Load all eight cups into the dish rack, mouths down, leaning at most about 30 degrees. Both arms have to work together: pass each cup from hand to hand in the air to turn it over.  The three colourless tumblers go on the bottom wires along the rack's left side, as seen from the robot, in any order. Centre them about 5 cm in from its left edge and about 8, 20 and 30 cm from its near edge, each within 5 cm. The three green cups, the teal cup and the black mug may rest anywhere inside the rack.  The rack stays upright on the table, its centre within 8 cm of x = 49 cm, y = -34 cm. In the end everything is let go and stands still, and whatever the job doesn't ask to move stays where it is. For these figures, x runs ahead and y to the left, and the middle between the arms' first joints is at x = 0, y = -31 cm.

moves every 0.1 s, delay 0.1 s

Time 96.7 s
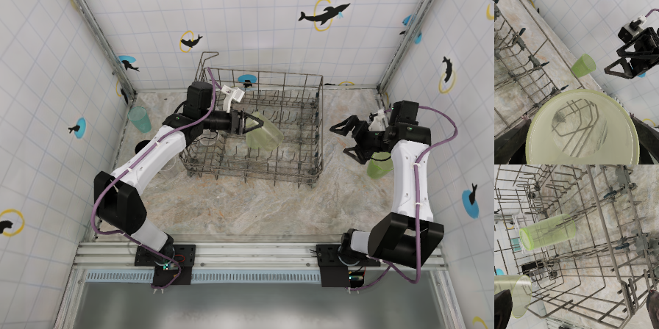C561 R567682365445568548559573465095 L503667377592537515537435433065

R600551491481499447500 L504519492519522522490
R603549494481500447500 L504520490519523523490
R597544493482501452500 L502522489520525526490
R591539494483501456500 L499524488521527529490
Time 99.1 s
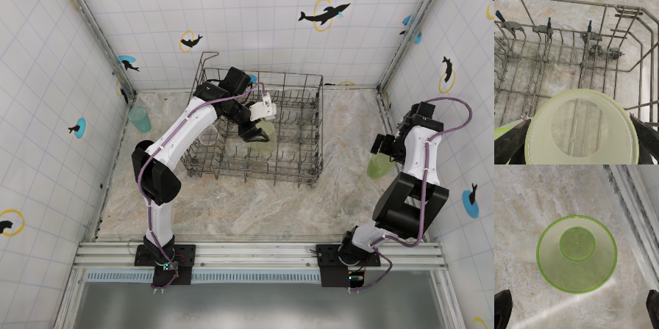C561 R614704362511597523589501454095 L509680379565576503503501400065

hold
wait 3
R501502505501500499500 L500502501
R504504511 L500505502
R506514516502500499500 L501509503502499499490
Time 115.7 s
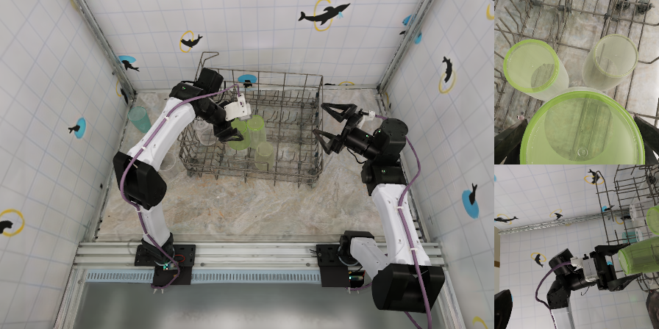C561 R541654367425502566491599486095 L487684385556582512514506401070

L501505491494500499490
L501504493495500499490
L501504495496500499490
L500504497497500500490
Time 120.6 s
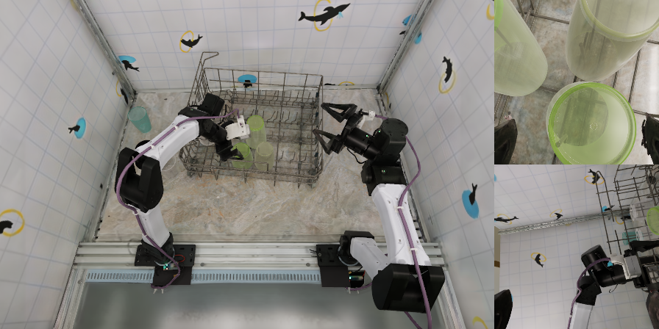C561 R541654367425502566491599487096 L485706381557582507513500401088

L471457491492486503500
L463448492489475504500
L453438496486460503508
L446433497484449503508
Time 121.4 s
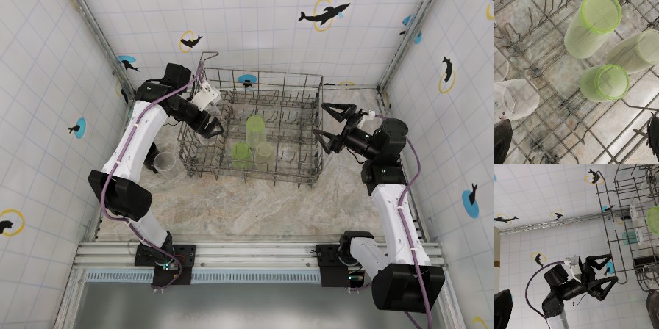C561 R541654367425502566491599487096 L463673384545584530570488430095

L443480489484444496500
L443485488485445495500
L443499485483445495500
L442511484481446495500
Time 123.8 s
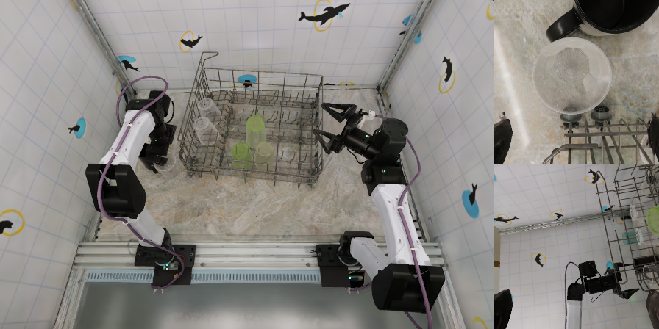C561 R541654367425502566491599487096 L420703373485599508512494599095

L498503493496500502500
L498501494497500501500
L499500495
L500500496
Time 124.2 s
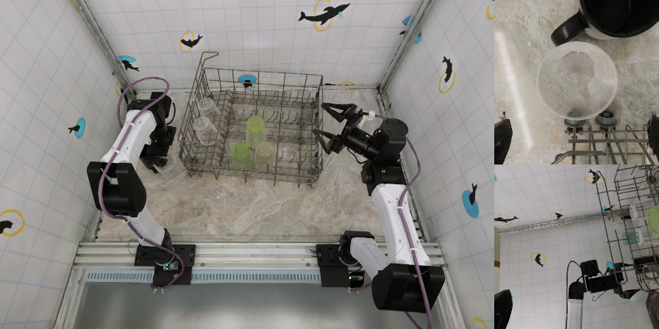C561 R541654367425502566491599487096 L420704372483598505512497599095

L500500498
hold
hold
hold
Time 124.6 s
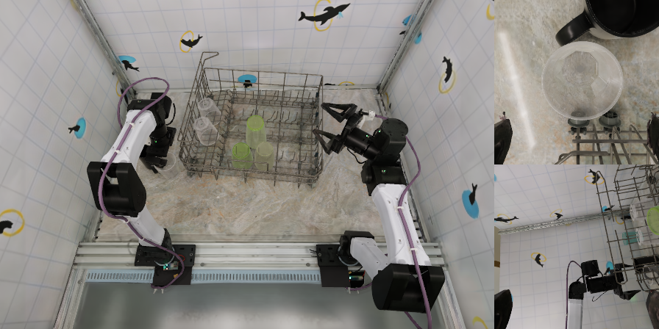C561 R541654367425502566491599487096 L420704371483599504512498599095

hold
L496505502500501500500
L493509503
L489517507501502500500
L486522514504502500500
L486525517506501500500
L490527519508500500500
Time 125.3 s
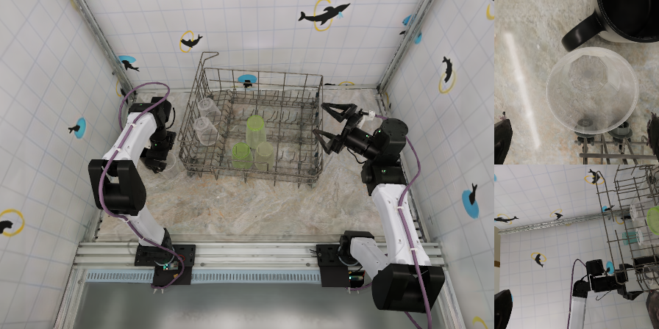C561 R541654367425502566491599487096 L418710370483599500512502599095

L494523516507501500500
L496520514506501500500
L496516514506501500500
L496518509504501500500
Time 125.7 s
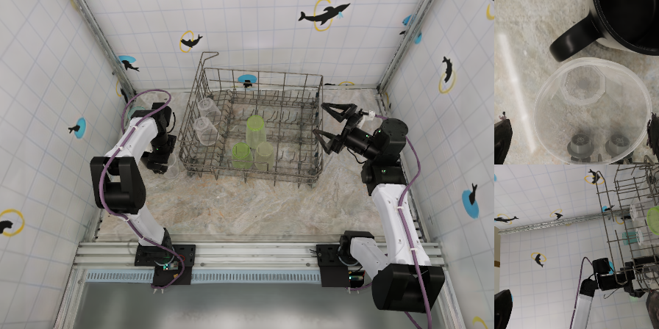C561 R541654367425502566491599487096 L417716372483598503512499599095

L496516501500501500500
L496514493497501500500
L496512489494500500500
L496511488494500500500
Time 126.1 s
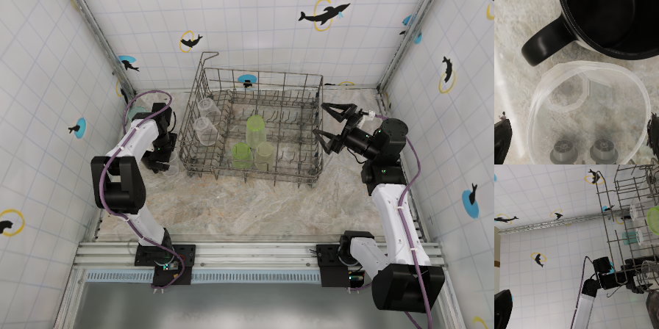C561 R541654367425502566491599487096 L417718376483598510512492599095

L496510487493501500500
L496510486493501500500
L496510487493501500500
L496510487493500500500
L496510487493500500500
L496510487493500500500
L496507486493500500500
L496504485493500500500
L496501484493500500500
L496497483493500500500
L496495482493500500500
L496492481492500500500
L496489480492500500500
L496487481493500500500
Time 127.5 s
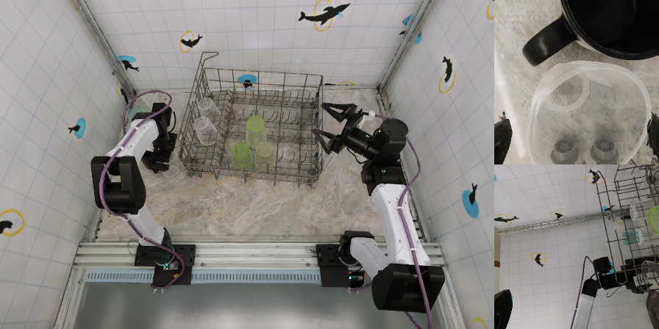C561 R541654367425502566491599487096 L417718375483598508512494599095

L497487483495501500500
L497486486496501500500
L497487488
L497488492
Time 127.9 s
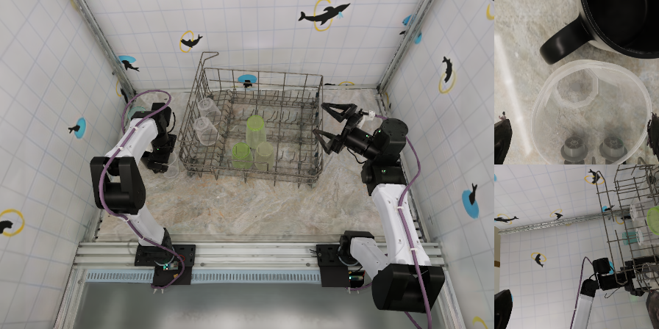C561 R541654367425502566491599487096 L416717373483598505512497599095

L498490494
L498490495
L498490496
L498490497
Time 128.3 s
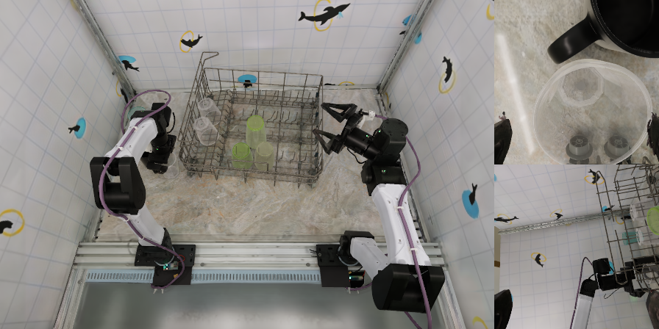C561 R541654367425502566491599487096 L416716372483598503512499599095

L498490497
L498491498
L499492501
L499493504504500499500
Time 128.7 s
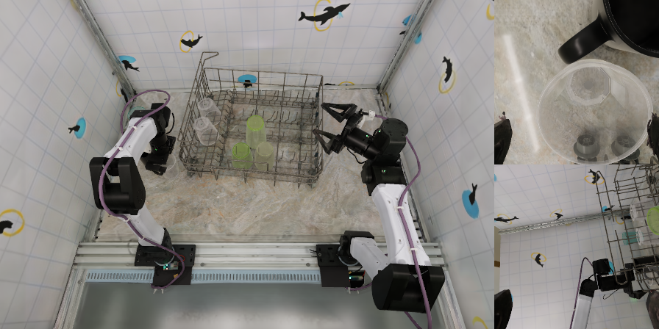C561 R541654367425502566491599487096 L416715370483598500512502599095

L500494505505500499500
L501494507505500499500
L502496507505500499500
L502499507503500499500
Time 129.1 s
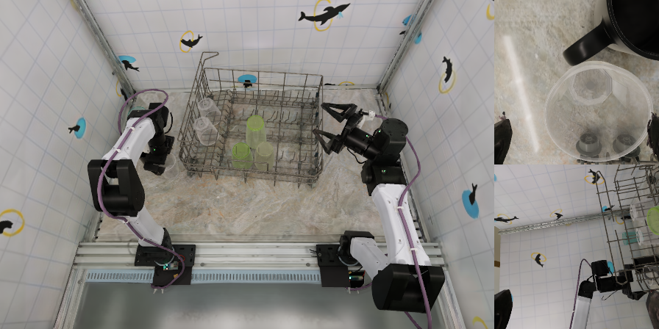C561 R541654367425502566491599487096 L415714369483598501513501599095

L502500507503500499500
L502500507503500499500
L502500507
L502500505
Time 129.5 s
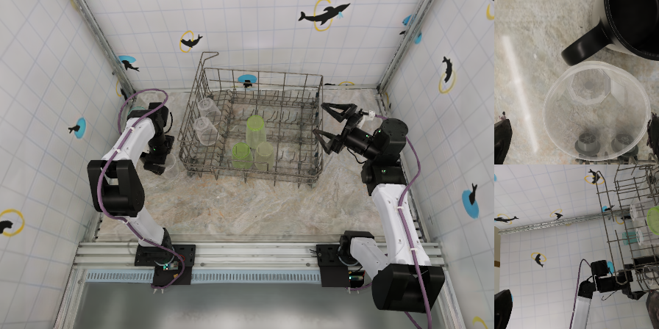C561 R541654367425502566491599487096 L415714370483598502513500599095

L501500504
L501500502
hold
hold
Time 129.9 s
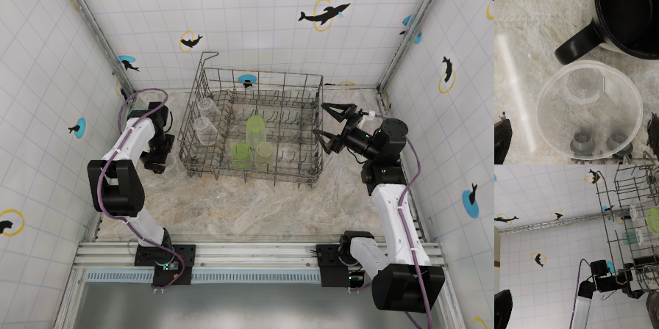C561 R541654367425502566491599487096 L416714371483599504513499599095

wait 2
L500498503
L499496506
L498498509501500500500
L498503508
L498516501496500500500
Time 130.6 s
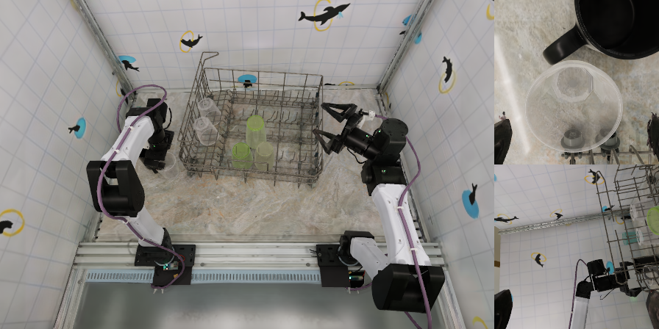C561 R541654367425502566491599487096 L416711374484598507513495599095

L498525498495500500500
L498529497495500500500
L498531495495500500500
L498529495494499500500
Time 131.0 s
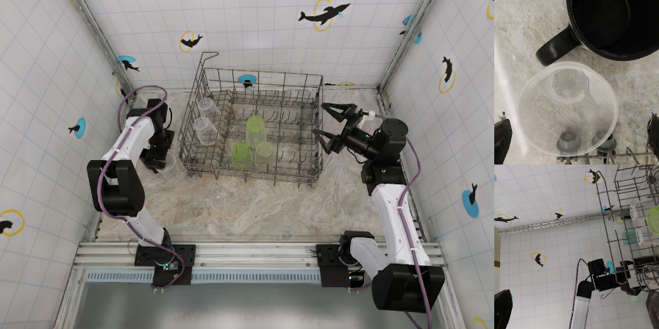C561 R541654367425502566491599487096 L416713375484598509513493599095

L498526496495499500500
L498522495494500501500
L498520492493499501500
L498519491493499500500
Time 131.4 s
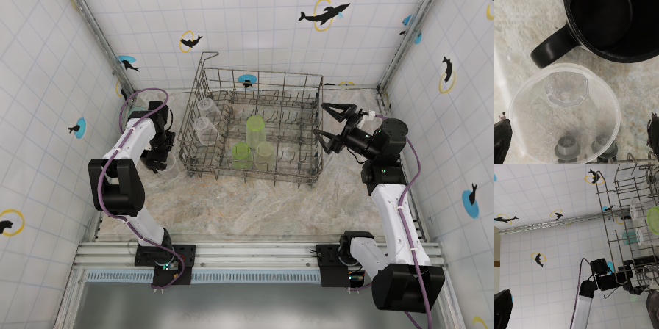C561 R541654367425502566491599487096 L416715375484598509513493599095

L498519491493499500500
L498519492493499501500
L498519492493500501500
L498519492493499500500
L498519492493499500500
L498518492493500501500
L498518492493500501500
L498514492493499500500
L498510493493499500500
L498505492493500500500
L498501492493500501500
L499497491494500501500
L499494491494500500500
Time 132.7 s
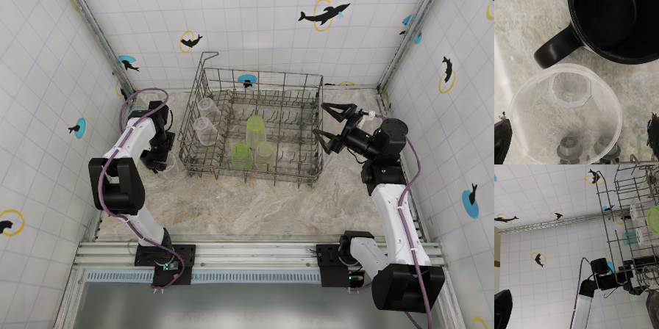C561 R541654367425502566491599487096 L416715375484598507512495599095

L499495492495500500500
L499497494497500501500
L499498495
L499498495
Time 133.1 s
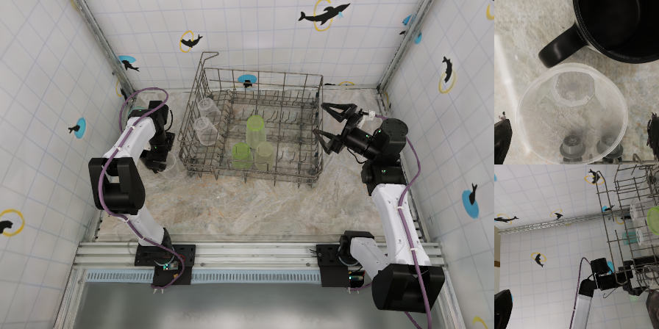C561 R541654367425502566491599487096 L416715374484598506512496599095

L499498495
L499498495
L499498495
L499498495
L499498496
L499498498
L499498500
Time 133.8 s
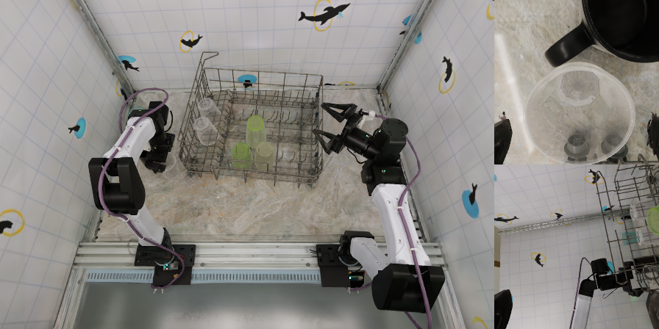C561 R541654367425502566491599487096 L416715373484599504512498599095

L499498501
hold
hold
hold
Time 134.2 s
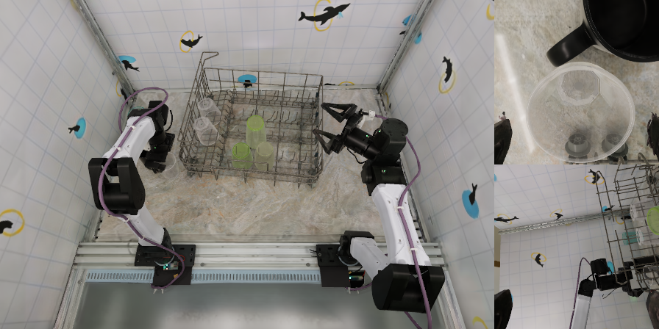C561 R541654367425502566491599487096 L415714372484599504512498599095

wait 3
L500504500
L500508500
L500511501
L500514502
L501516502
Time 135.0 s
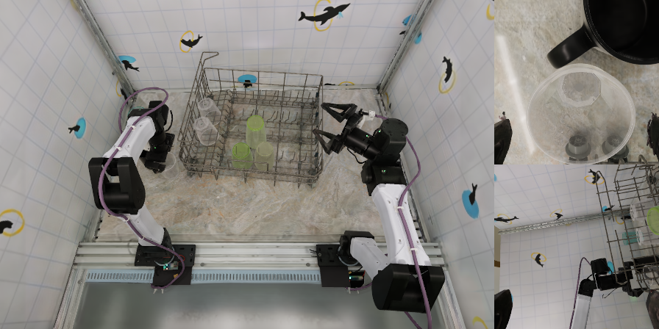C561 R541654367425502566491599487096 L415715373483598503512499599095

L501518502502500499500
L500516502
L500515503
L501510503
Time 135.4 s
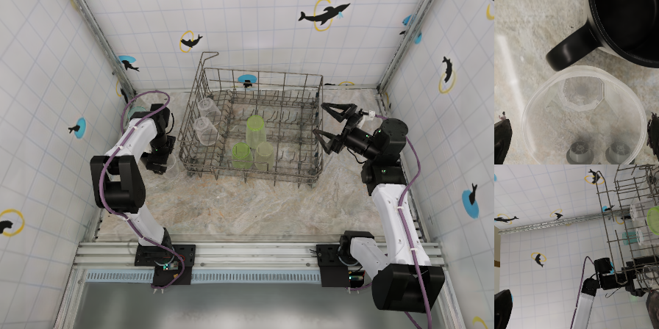C561 R541654367425502566491599487096 L415718372483598503512500599095

L501508501501500499500
L501507500
L501507500
L501507500
L501507500
L501506500
L501506500
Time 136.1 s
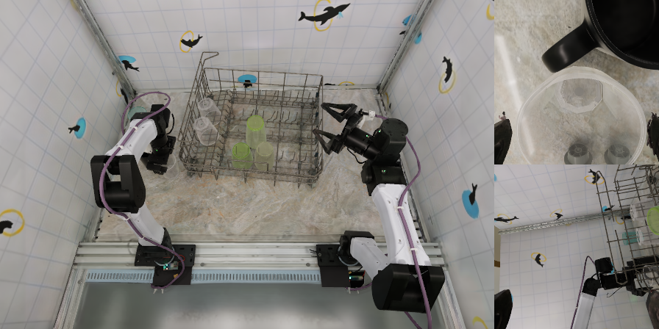C561 R541654367425502566491599487096 L415719372483598503512499599095

L501504501
L501503501
hold
hold
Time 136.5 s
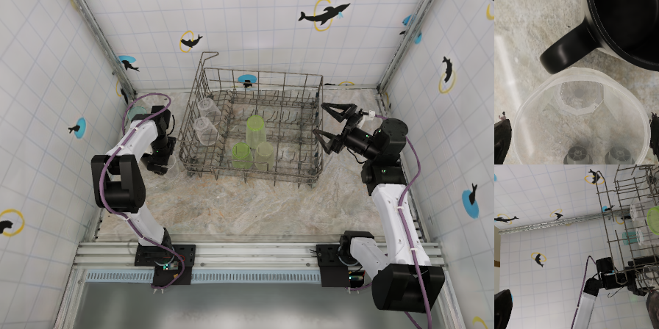C561 R541654367425502566491599487096 L415720373483598504512499599095

hold
hold
L501500499500500500460
L501500500500500500460
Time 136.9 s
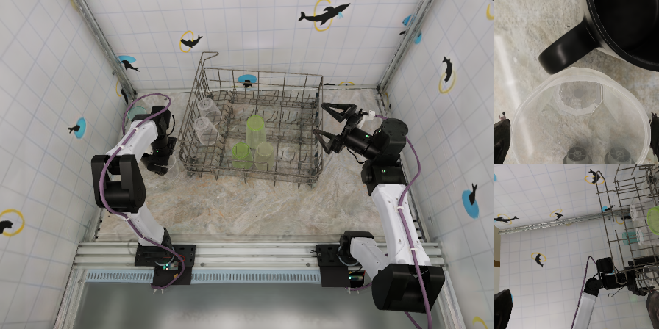C561 R541654367425502566491599487096 L415720373483598504512498599089

L500500500500500500460
L500500500500500500460
L500500499500500500460
L502493499
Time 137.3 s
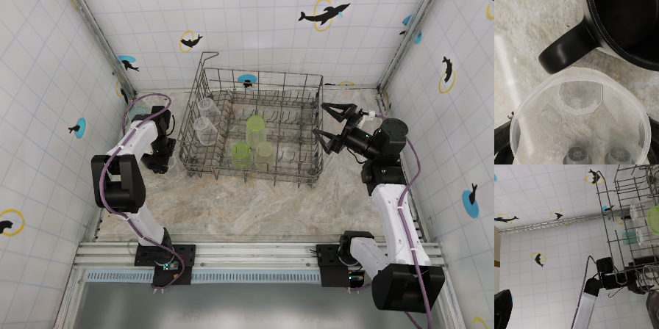C561 R541654367425502566491599487096 L415720373483598504512498599083

L503487499
L506480496499499499490
L508472493498499499490
L509459492498500496490
L511450490499502494490
L512433489507509481490
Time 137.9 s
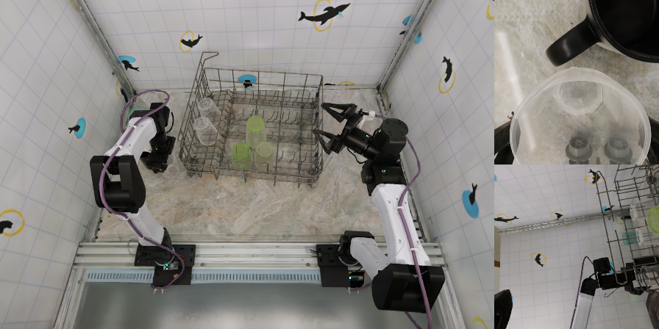C561 R541654367425502566491599487096 L416715372485599502512500599083

L511418486515515469490
L503401484525518461490
L498390485532518459490
L506385490540519461490
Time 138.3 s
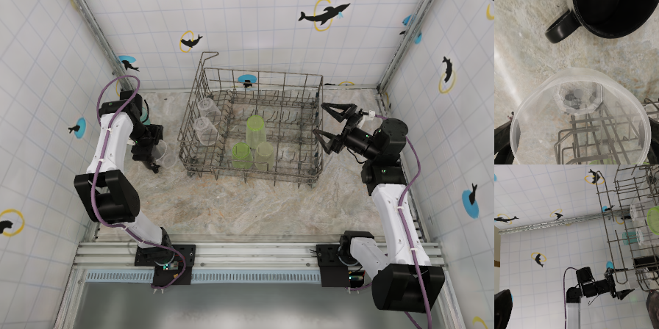C561 R541654367425502566491599487096 L414695371512598517515481597083

L518382496546519462490
L539396505546515466490
L554407513545511470490
L564424516541510479490
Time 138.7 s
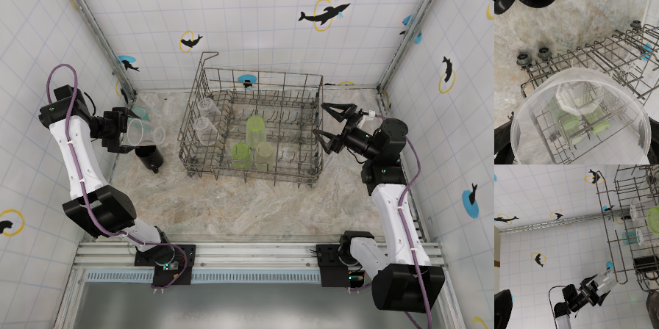C561 R541654367425502566491599487096 L412668372543576548509444582083

L563435520540509485490
L564444522539510488490
L565447523539511488490
R500501501 L566450522539511488490
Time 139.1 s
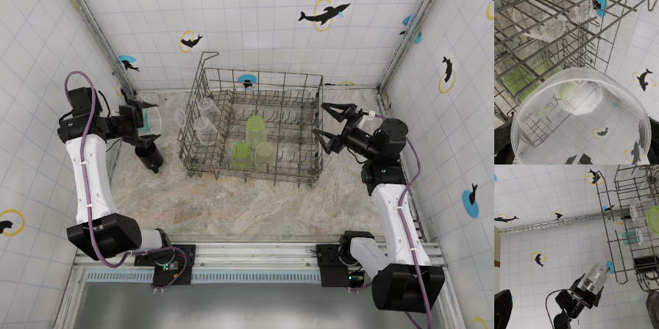C561 R541654367425502566491599487096 L432659376558554561505423564083

R500501502500501500500 L566449521541510488490
R496502507502504499500 L565449516540509487490
R493503512504507498500 L564448514541508487490
R480496520508512498500 L557451511537506488490
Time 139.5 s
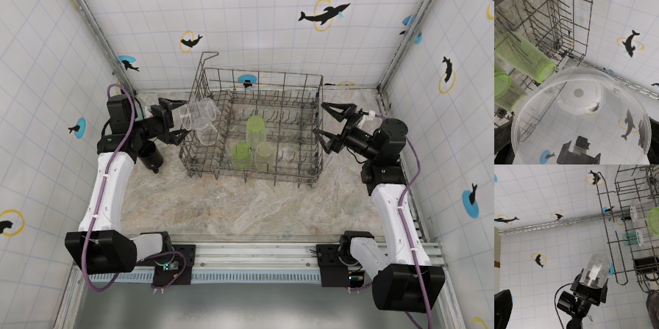C561 R540653367425502566491599488096 L454660380571534561502412547083

R470491528512517498500 L552455508534505488490
R456489530514517498500 L544455505531504489490
R451487530515518499500 L540459504529504489490
R450490526513515499500 L534463504526504490490
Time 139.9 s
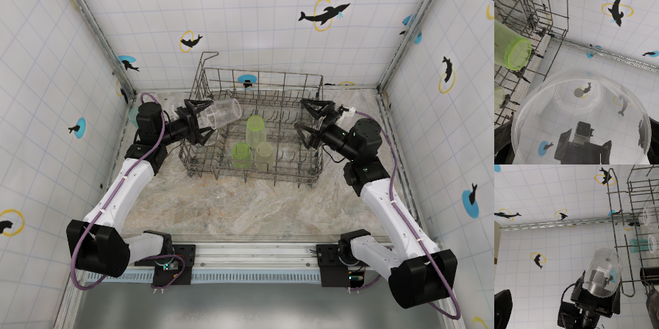C561 R525652371428498569493600496096 L472661381579518558498405532083

R450489522513513499500 L530466504524504490490
R459499512508506498500 L523469501519503492490
R466510503502499497500 L517471497514503494490
R483508501 L510469496513502495490
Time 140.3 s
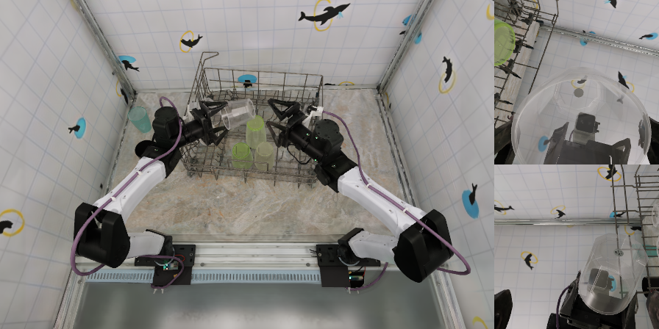C561 R506656374429497571497600501096 L482663381583511554496403525083

R492502503 L505468497512501495490
R497498503 L503469499512500495490
R497497504 L503469499512500495490
R497497504 L503469499512500495490
R497497504 L503469499512500495490
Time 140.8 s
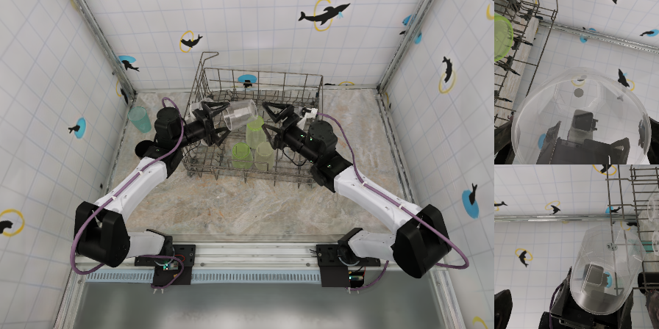C561 R503658374428498570498600500096 L483663381584510553496403525083

R498497503 L502471499512500496490
R499496502 L501474499510500497490
R500496501 L500478499509500497490
L500482499507500498490
